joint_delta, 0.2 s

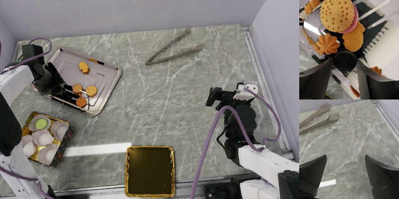R joints 3 77 12 54 13 7, 344 -317 118, 97 -16 -18, -18 -98 -8, 83. L joints 5 126 91 -35 -9 -23, 464 364 19, 32 19 -93, 51 -86 0, 54. Camera 47 -30 790, 39 -1 -92, -7 -100 -2

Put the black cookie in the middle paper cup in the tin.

L500500500500500500496
